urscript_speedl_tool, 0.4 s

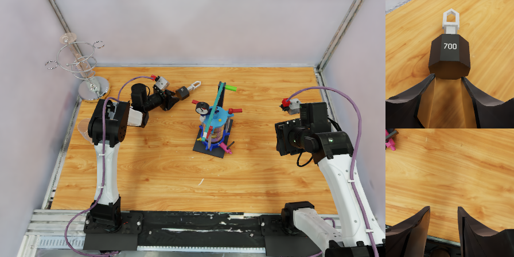R 284 762 376, -14 82 55, 97 0 24, 35. L -97 925 705, 77 16 62, 63 -2 -78, 29. Camera 962, -2 86 50, 100 2 0

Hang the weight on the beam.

speedl(in_tool([0.004, -0.001, 0.001, 0.00, 0.01, 0.01]), a=5) # right
rq_move(157) # right
speedl(in_tool([-0.001, -0.001, 0.001, -0.01, 0.00, 0.00]), a=5) # left
rq_move(173) # left
